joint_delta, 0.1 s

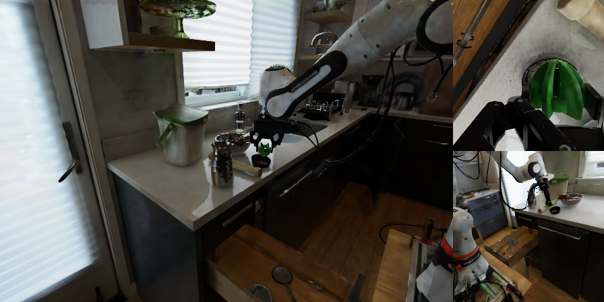R joints 9 13 -17 -115 -10 139 53, 638 -112 90, 17 -20 -96, 81 59 2, 60. Camera 170 666 428, 62 -70 -36, -75 -66 1

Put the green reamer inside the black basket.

R483565504594526460457460
